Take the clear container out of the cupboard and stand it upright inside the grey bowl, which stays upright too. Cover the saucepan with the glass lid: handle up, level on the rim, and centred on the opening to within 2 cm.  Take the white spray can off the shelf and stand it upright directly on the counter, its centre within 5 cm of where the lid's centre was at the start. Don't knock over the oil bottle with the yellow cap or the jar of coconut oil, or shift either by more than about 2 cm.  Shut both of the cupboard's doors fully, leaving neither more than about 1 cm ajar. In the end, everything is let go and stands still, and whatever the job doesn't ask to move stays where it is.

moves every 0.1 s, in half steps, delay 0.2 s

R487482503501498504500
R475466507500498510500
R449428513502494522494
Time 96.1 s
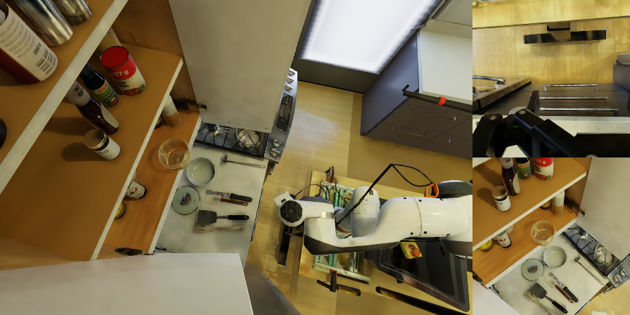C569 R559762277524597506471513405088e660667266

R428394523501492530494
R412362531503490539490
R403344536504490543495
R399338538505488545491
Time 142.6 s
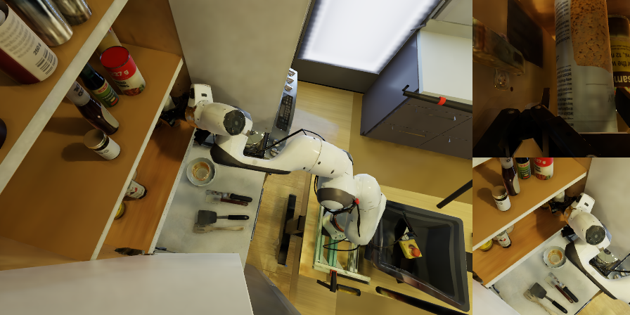C569 R431671367428549549442498418068e581686301

R487498503
R490492503
R495486504
R501486504
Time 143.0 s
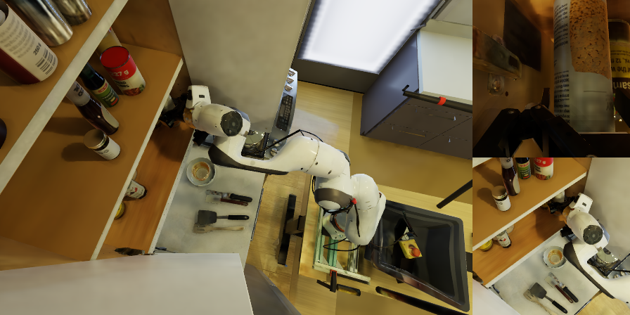C569 R429673367429550550443500418068e580687302

R504488502
R504494499
hold
R502504499
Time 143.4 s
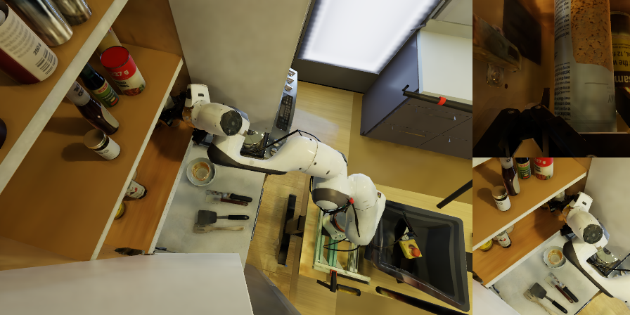C569 R429671367428548550443500418068e578689302

R502504499
R502504499
R502504499
R502504499
R502504499
R502504499
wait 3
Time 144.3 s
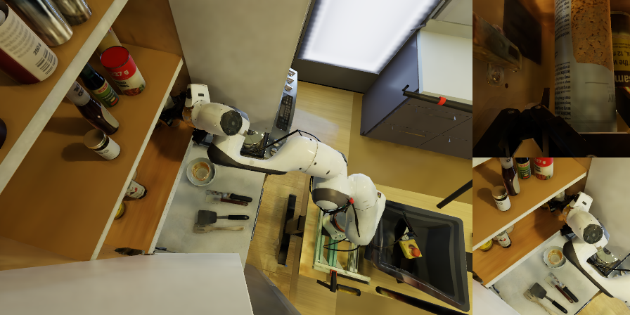C569 R429671367428549550443500418068e578689302

R503498497
R504496499
R504496499
R504496499498500501460
R503498500498500501460
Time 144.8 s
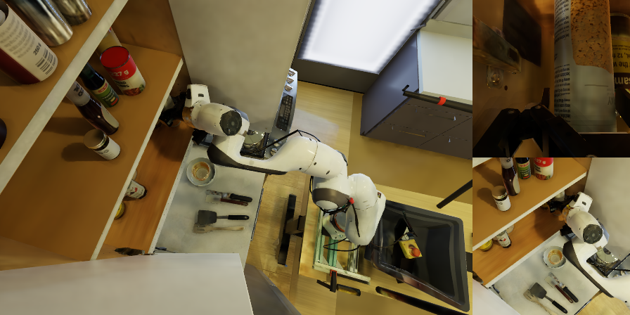C569 R429671367429549550443501418068e578689302

R503500500498500501460
R500500500498500501460
R500500500498500501460
R497500500498500501460
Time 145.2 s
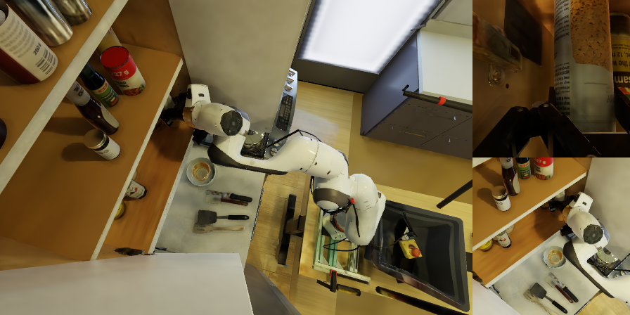C569 R429671367429549550443501418057e579688302

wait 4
R512490490
R528482477
R565476453497498497490
R601472431496496493490
R636472407494496489490
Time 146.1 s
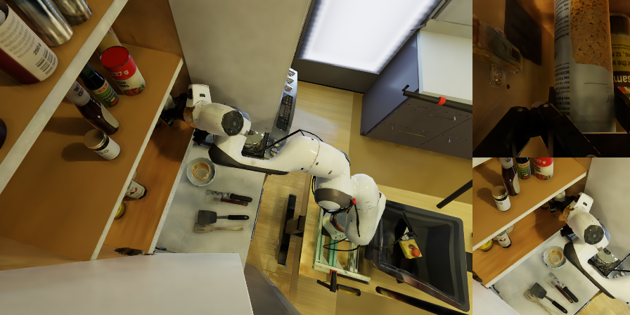C569 R430671366428549550443499418057e582686301

R661478394495496484490
R671498384495494481490
R674520378496492480490
R644568382498488481490
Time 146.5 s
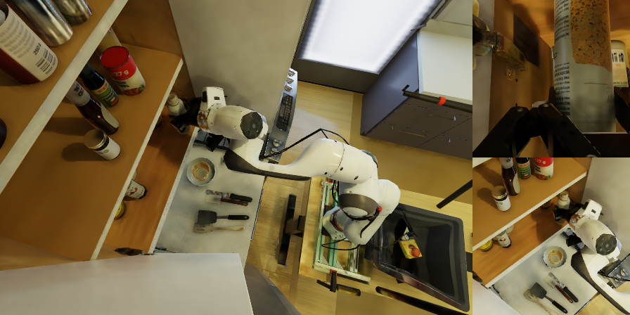C569 R444665355428553545445496417057e597673293

R614608386500486484490
R565642403504482489490
R528660418505478493490
R502662423505476496490
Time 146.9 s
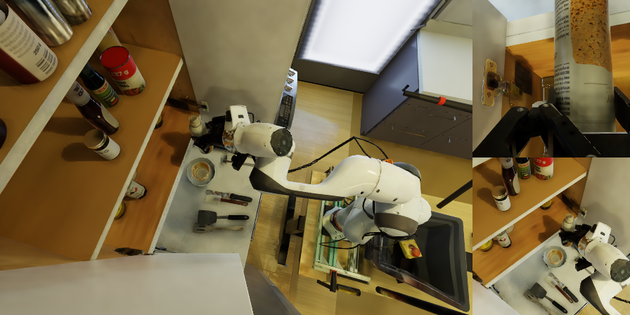C569 R462674338431561539449497414057e616664279

R489656426504474499490
R481648426504474499490
R475640425504474499490
R459636428506472501490
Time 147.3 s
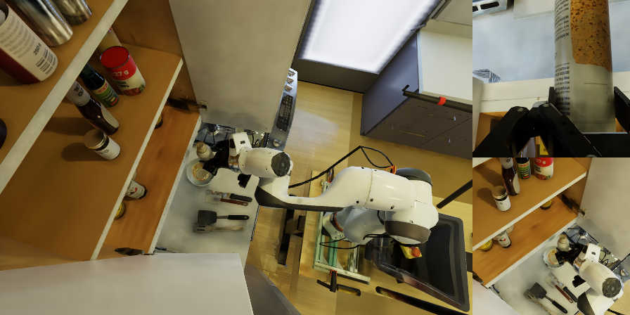C569 R464701327429563532457498410057e621663275

R446636433504470502490
R428636443505466503490
R411636451505464503490
R392632462507464505490
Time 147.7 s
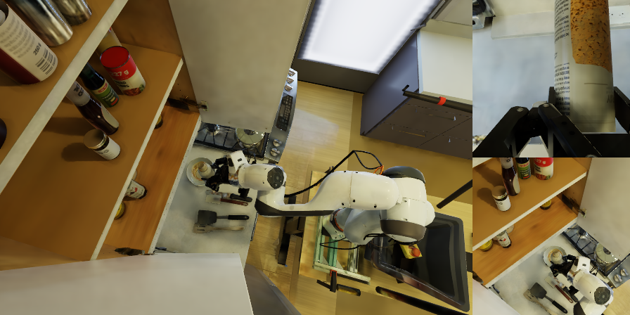C569 R462725317427564524467498406057e616664278

R377630469507462505490
R362624476505462506490
R348618485505460509490
R342614492503462510490
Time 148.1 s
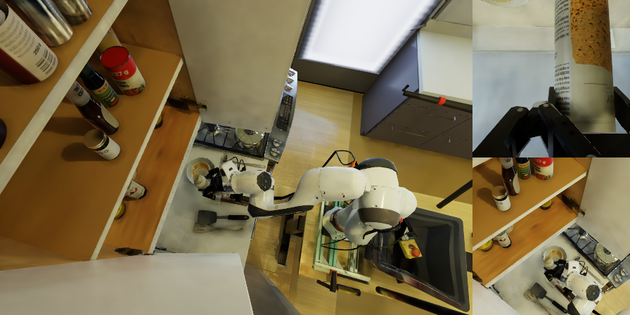C569 R453749312425565513482498402057e602669287

R339612499503462513490
R350612503502468519490
R360610506502474522490
R378608509502480527490
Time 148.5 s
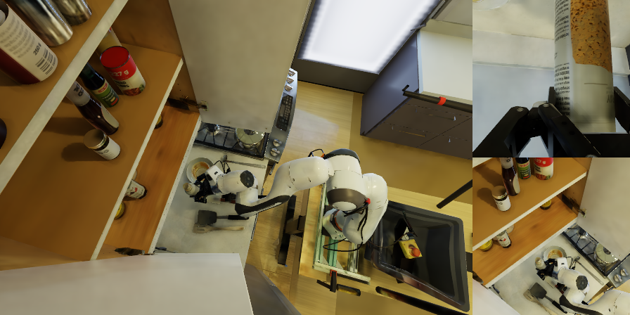C569 R438771309424566500499499400057e585683301

R393606508501486530490
R405600507502490532490
R414598505502492532490
R427584503503494526490
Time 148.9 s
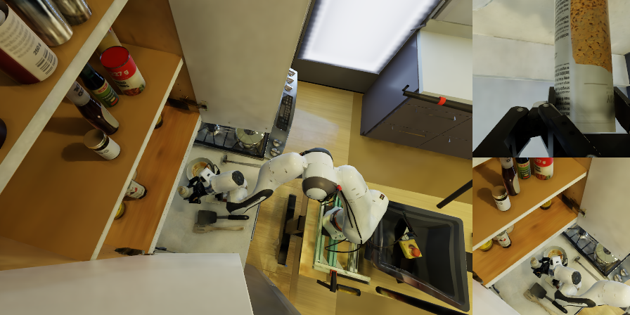C569 R427790310420559493507498400057e572703312

R440572502504496520490
R450548502504496515490
R457526501506496513490
R462510500506496511490
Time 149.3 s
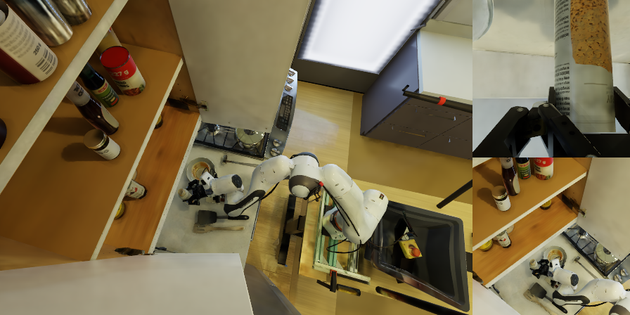C569 R422806311416553491508497400057e566721316

R467506501508496509490
R472506500508496506490
R475506497507496505490
R477506498507496505490
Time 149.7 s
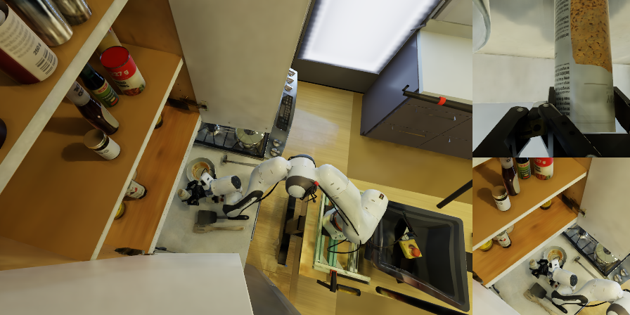C569 R420809311414550491508497400057e564726317

R479506496507496505490
R479506496507496505490
R481506495505496503490
R482506497505496503490
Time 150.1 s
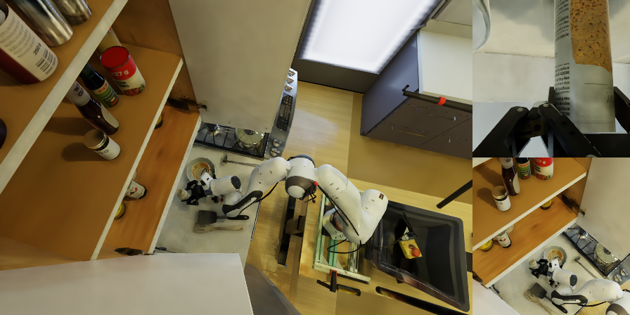C569 R419809311414550491508497400057e564727316

R484506500
R487506500
R491506502
R496506501
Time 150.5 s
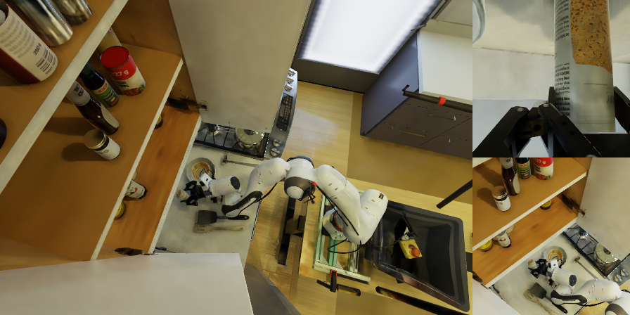C569 R417809311413548491510499401057e563729316

R500504500
R503504500
R504504499
R504504499
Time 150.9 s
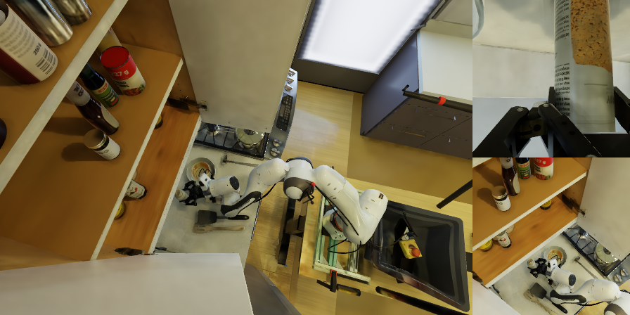C569 R416809311413548491510500401057e563731316

R504504499
R504504499
R504504499500500497528
R504504499500500497528
R504504499500500497528
R504496502500500500521
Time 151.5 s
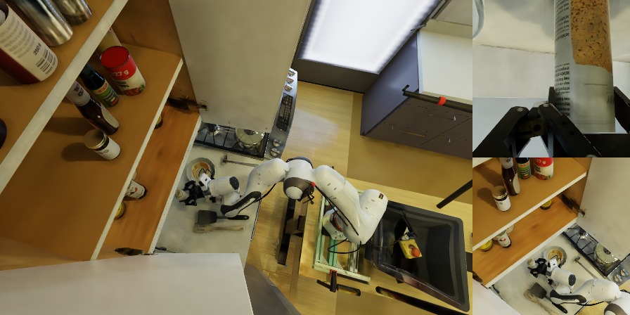C569 R416809311413548491510500401060e563731316

R500488503500502503513
R500486503500502503505
R500486503
R500486503
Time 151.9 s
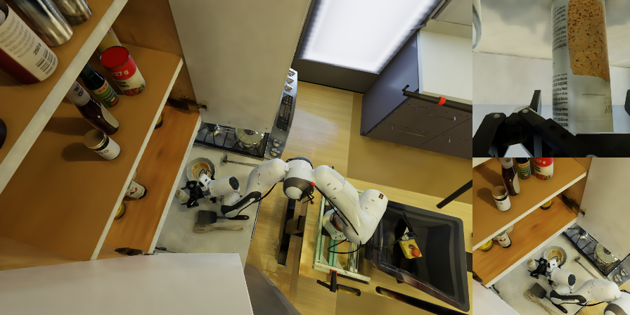C569 R417811310414550490511500401085e563731316

R500488503
R501492502
R501496502
hold
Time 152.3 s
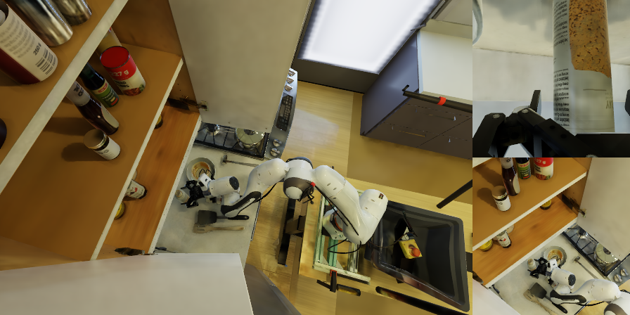C569 R416810311413548491510500401085e563731316

R504502499
R520488499501500494500
R536474499501502489500
R558448502502502480500
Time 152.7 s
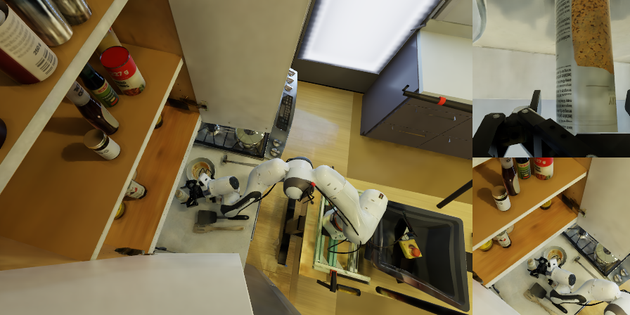C569 R416809311413548491510500400085e563730316

R579428502501504473500
R596408494500506469500
R610398486501506466500
R614384466501508466500
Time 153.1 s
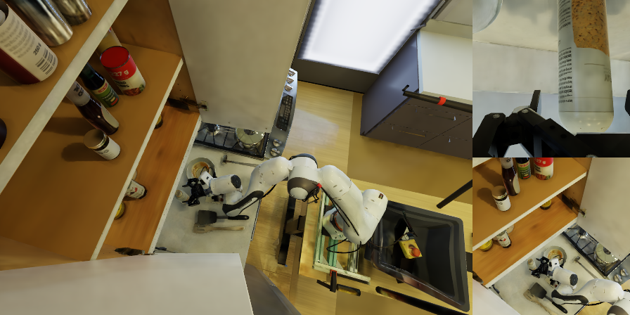C569 R421802312415552494508500400085e566718314

R616374446500510469500
R615366432500512472500
R612362422500514472500
R609360419500514474500
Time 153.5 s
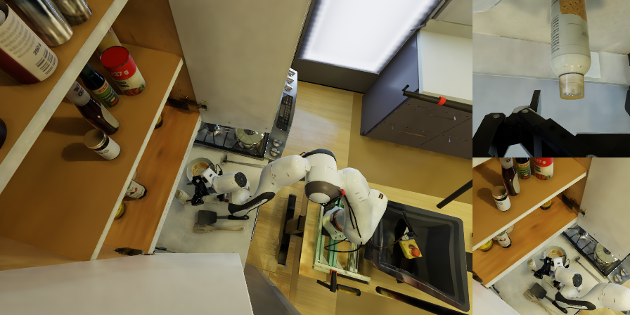C569 R432783309421561497503499400085e576695306

R608360420501514476500
R609364422501514479495
R611370425502514480500
R615376422503512485489
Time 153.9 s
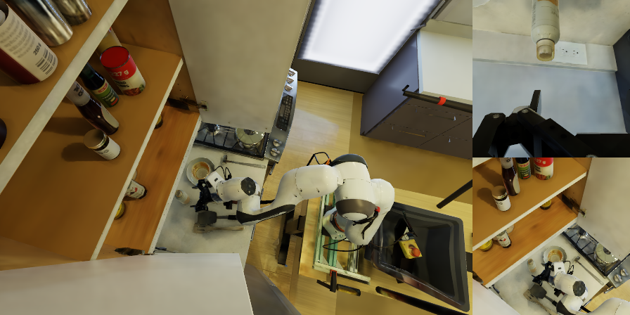C569 R443759299427568502495498400085e592675291

R617380422503510487493
R622386419502508490484
R624390417502506493490
R629396415505504496480
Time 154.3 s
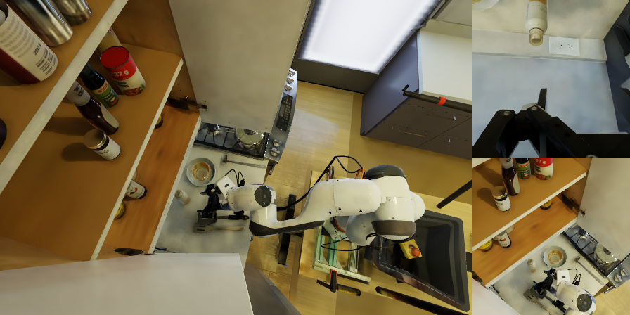C569 R457736289430571507488498401072e612665277

R634400417504504499488
R638406419507504502474
R640410422507502505483
R641414423507502505469
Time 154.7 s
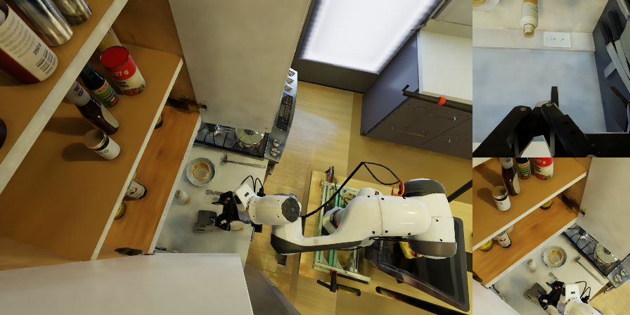C569 R474717277429569510484497401052e635663265

R643416425507502505477
R635418418508500506472
R627420412508498506481
R595436394508488506483
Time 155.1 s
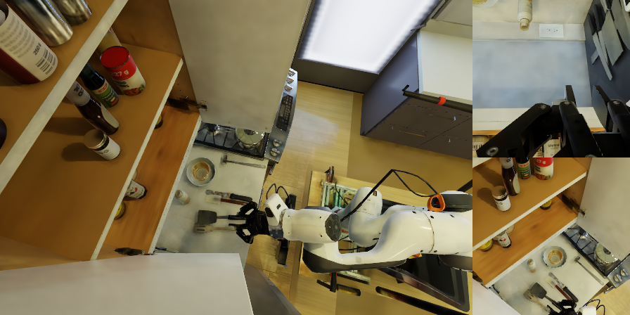C569 R493699266425565511483497402021e658668258

R564452379508482506492
R523476370508474504494
R492494364508470501500
R459506371509468498500
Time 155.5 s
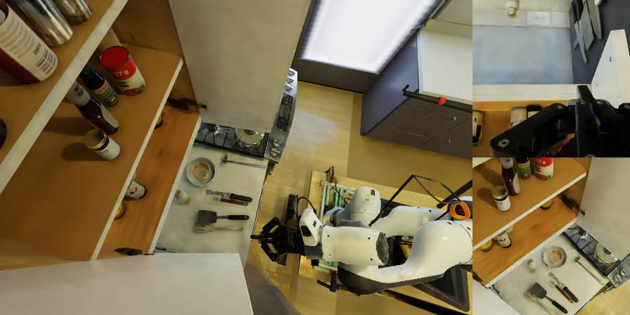C569 R508685251419558508488496401000e674676256

R436502374507466499500
R407504405509474498500
R389506436507480496500
R384508468509486495500
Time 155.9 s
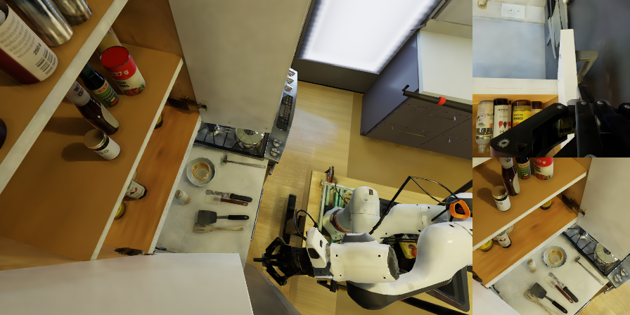C569 R508684236417556498500496400000e674675259

R386508490509490495500
R410506504510492497500
R432504509510492497500
R454504509512492498500
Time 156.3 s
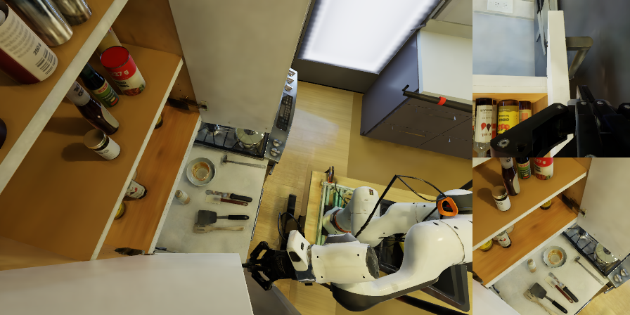C569 R497684234417556494504495400000e664669260

R466502515512494498500
R468502534512496498500
R465504552510496497500
R456508582510498497500
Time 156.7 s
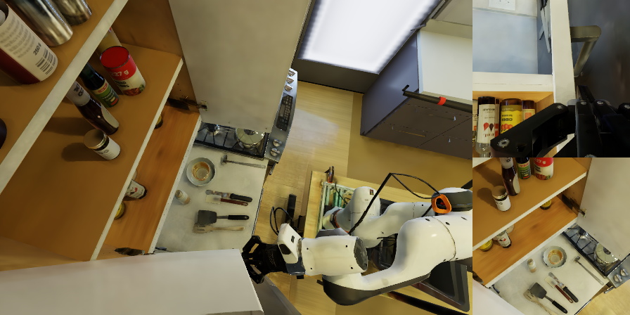C569 R493684238417556494504495400000e659668261

R448512604510500497500
R435516613509502495500
R423516614509502495500
R409516607509502495500
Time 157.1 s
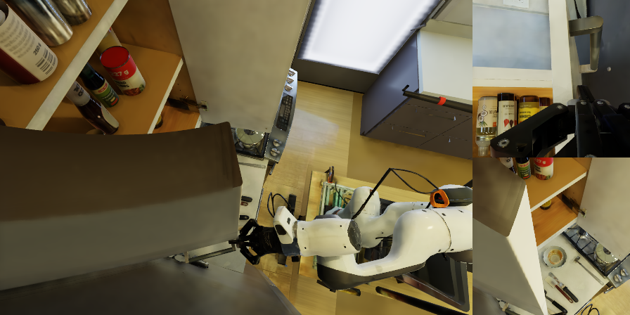C569 R490683252417556497501496400000e657667263

R397512605509502495500
R383510600510502497500
R372508599510502497500
R361508593510502497500
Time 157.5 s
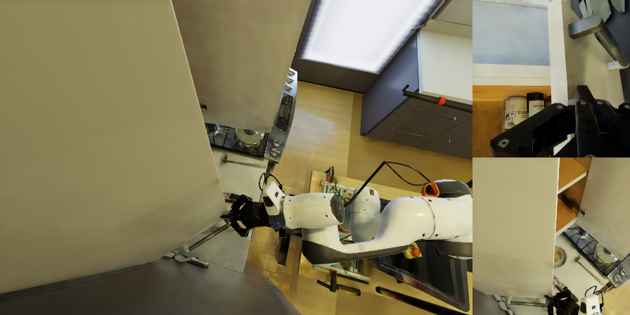C569 R482683271417556501495496400000e650664266

R352508587509502495500
R349510574510502497500
R347510565510502497500
R361510548509500498500
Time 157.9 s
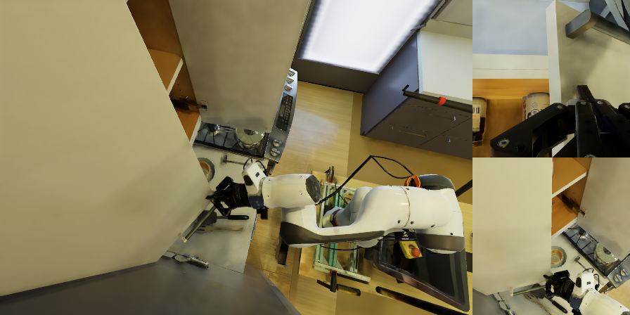C569 R469683286418557505491496401000e636662270

R376508534506500498500
R399508518506500498500
R418508507505500496500
R438508499505498496500
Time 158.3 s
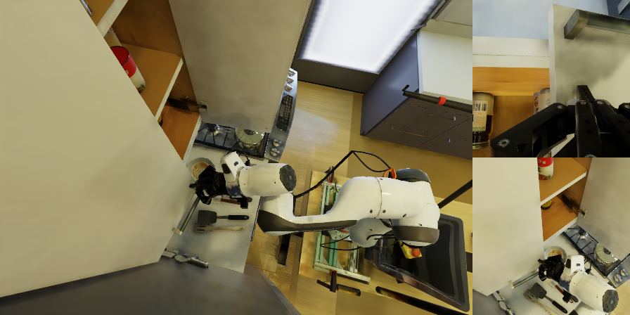C569 R454684295418556508488497401000e622663274

R449508495505498496500
R457510494506496495500
R461512493506496495500
R462514492505496493500
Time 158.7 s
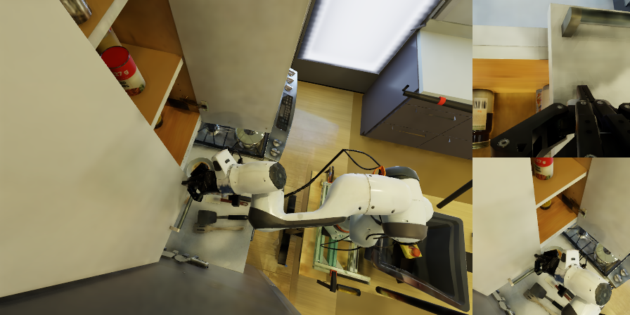C569 R449683297417556509487497401000e616664276

R462516492505496493500
R464518493505496493500
R464518493505496493500
R467518491505496493500
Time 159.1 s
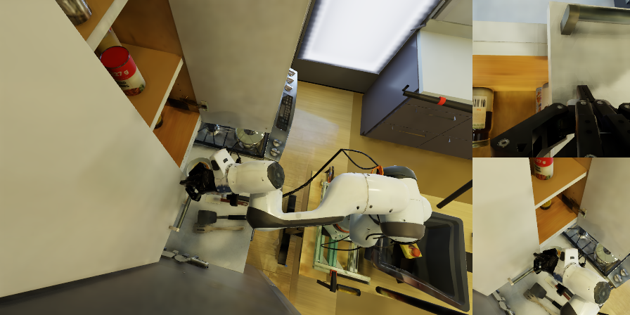C569 R448682297417555509487497401000e615664277

R470518491505496493500
R471518490506496492500
R471518490506496492500
R474514493505498496500
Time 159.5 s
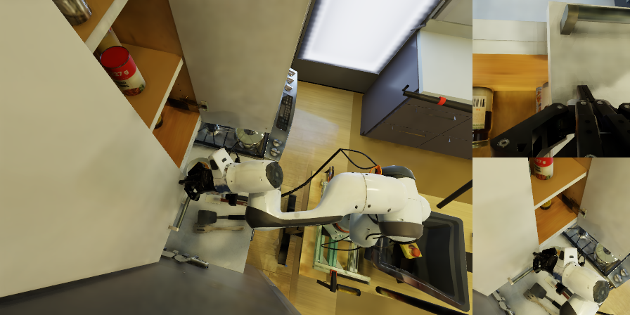C569 R447683297417556509487497401000e614664277

R479508496
R487504500
R496498501
R500500500
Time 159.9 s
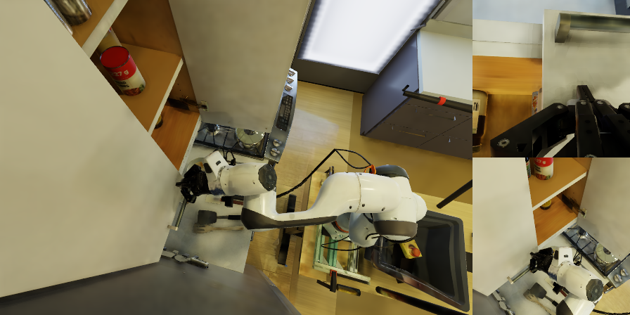C569 R444685296419558510488500401000e611665278

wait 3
R523500502
R543500506
R591500514500500500500
R639500521
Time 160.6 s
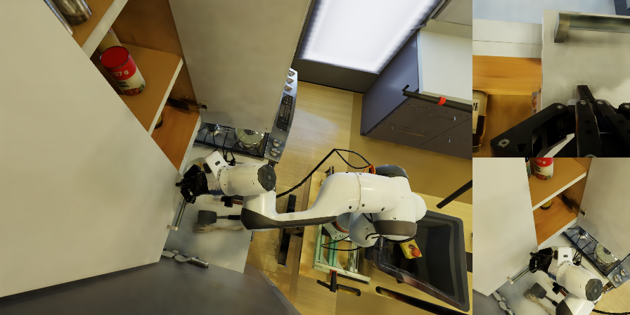C569 R444685296419558510488500401000e612665278

R681500533
R712500544
R723504561502500499500
R723512568
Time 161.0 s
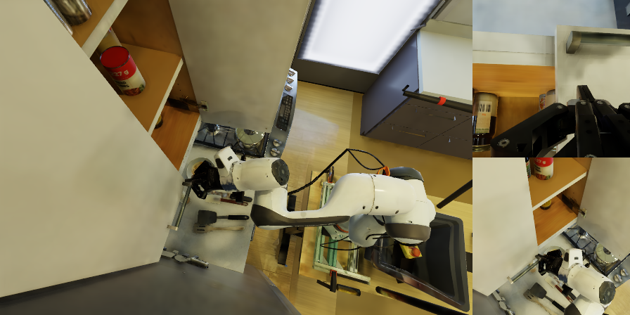C569 R455684300419558510488499401000e621663275

R717518576497500497500
R709522580
R699524580496498498500
R693524578496496498500
